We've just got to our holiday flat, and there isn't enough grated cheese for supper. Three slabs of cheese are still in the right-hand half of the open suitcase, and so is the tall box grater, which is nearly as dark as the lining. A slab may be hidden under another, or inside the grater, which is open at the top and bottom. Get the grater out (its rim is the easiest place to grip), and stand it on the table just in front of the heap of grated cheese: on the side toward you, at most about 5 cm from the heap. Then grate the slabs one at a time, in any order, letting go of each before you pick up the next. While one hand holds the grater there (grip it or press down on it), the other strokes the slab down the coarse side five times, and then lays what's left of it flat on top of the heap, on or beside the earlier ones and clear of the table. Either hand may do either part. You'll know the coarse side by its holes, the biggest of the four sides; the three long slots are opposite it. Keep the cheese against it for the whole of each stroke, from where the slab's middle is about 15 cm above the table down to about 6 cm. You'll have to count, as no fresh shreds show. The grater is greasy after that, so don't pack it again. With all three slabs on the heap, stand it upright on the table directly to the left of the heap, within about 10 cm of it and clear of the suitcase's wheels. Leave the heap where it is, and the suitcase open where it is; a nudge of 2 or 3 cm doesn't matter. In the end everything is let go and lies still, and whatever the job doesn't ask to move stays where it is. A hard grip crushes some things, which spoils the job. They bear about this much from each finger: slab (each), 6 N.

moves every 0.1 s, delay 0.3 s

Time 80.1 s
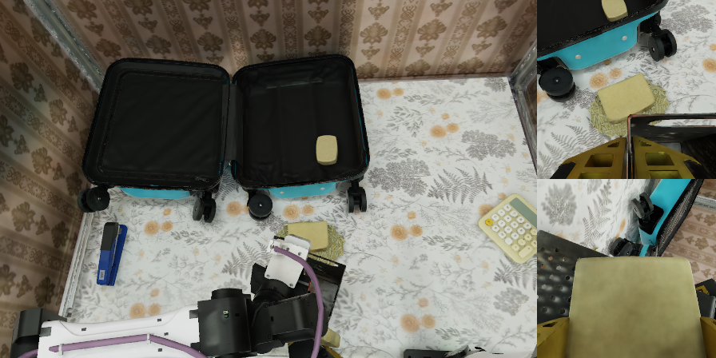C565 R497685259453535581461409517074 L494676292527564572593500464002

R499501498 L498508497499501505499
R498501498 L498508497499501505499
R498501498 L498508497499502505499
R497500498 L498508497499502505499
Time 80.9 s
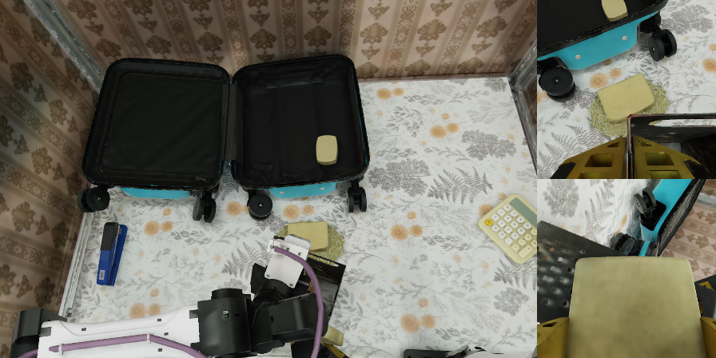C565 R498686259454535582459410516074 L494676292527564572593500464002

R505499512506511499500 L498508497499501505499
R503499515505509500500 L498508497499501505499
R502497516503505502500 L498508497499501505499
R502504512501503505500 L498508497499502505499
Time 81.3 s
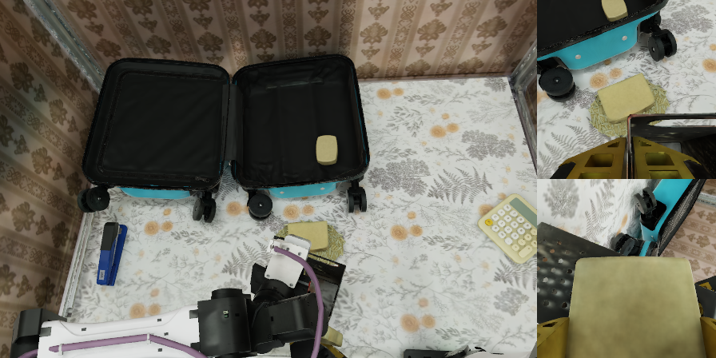C565 R497686259456535582459410517074 L494676292527564572593500464002

R501514507500502507500 L498508497499501505499
R501529502500501507500 L498508497499501505499
R499540500500501506500 L498508497499502505499
R500550500501500504500 L498508497499502505499
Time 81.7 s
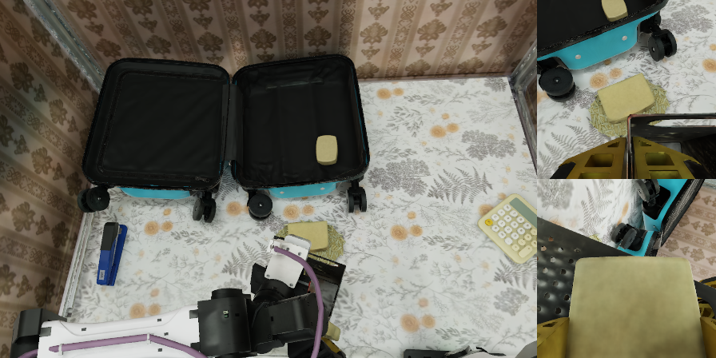C565 R497687263461534585461410518074 L494676292527564572593500464002

R501552500501500503500 L498508497499501505499
R506543502502500500500 L498508497499501505499
R510535503503501497500 L498508497499501505499
R514512501505501493500 L498508497499501505499
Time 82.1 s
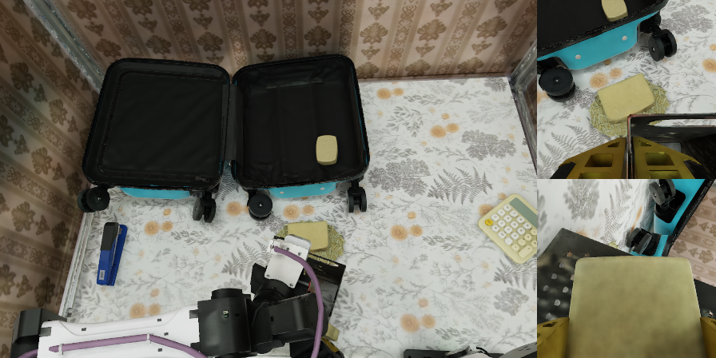C565 R497700263461534586461410518074 L494676292527564572593500464002

R517495499506500488500 L498508497499501505499
R514457501506499490500 L498508497499502505499
R509426504505498493500 L498508497499501505499
R503422507501498503500 L498508497499501505499
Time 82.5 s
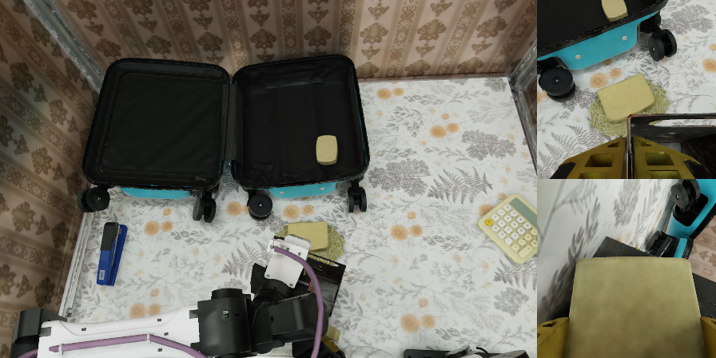C565 R499710263464534587457411517074 L494676292527564572593500464002

R500436508499499508500 L498508497499501505499
R501479507500500505500 L498508497499501505499
R500511505501501502500 L498508497499501505499
R499531501501500502500 L498508497499502505499
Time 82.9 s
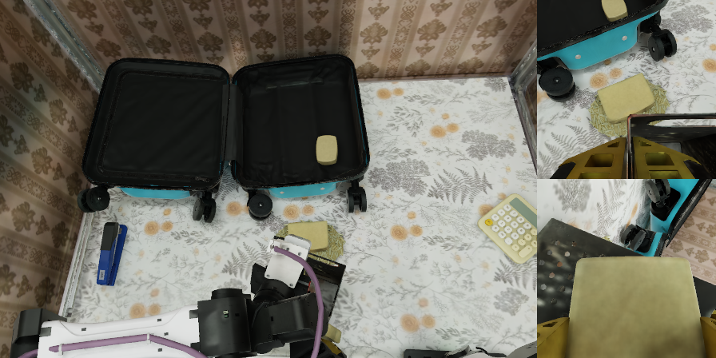C565 R498690262461534586462409518074 L494676292527564572593500464002

R498546500500500502500 L498508497499502505499
R501553500501500501500 L498508497499501505499
R501552500501500501500 L498508497499501505499
R506543501501500500500 L498508497499502505499
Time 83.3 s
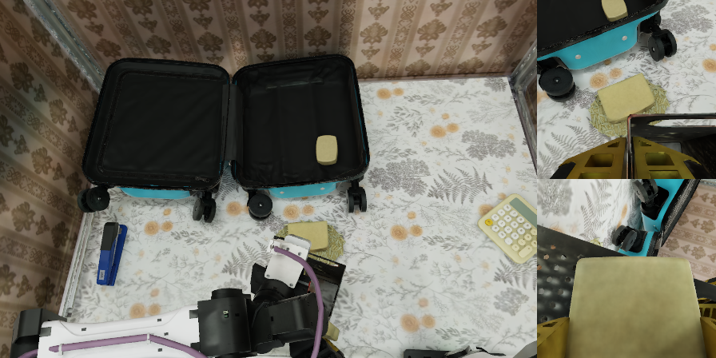C565 R497691263460533586465408519074 L494676292527564572593500464002

R511536503502501497500 L498508497499501505499
R515513501504501493500 L498508497499501505499
R518497499506500488500 L498508497499501505499
R515460500505500490500 L498508497499501505499
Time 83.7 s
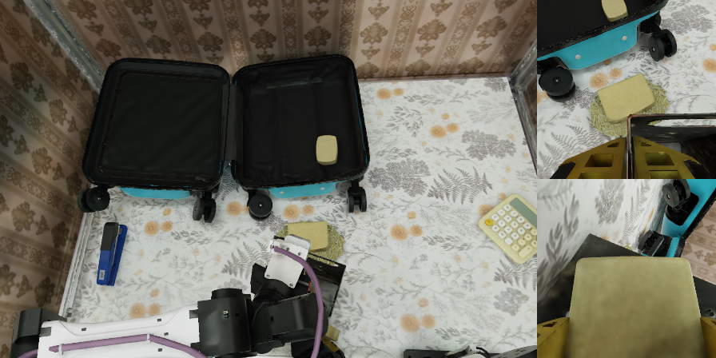C565 R498707263462534586459410517074 L494676292527564572593500464002

R511429501505499492500 L498508497499501505499
R502424499501499502500 L498508497499501505499
R497436497499499508500 L498508497499502505499
R502469499 L498508497499502505499
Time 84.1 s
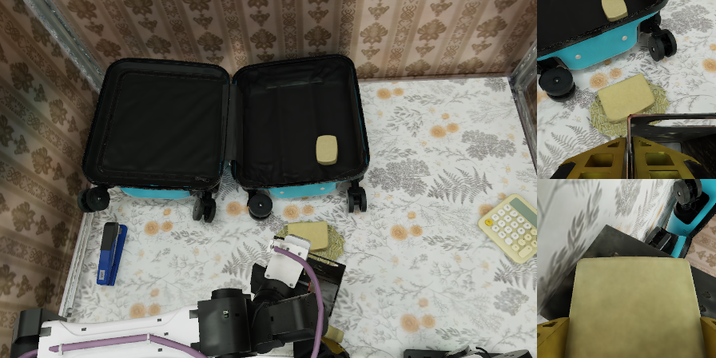C565 R500705263465535587453413516074 L494676292527564572593500464002

R506492500503499497500 L498508497499502505499
R508498500503499496500 L498508497499501505499
R506497500502499498500 L498508497499501505499
R505497499 L498508497499501505499
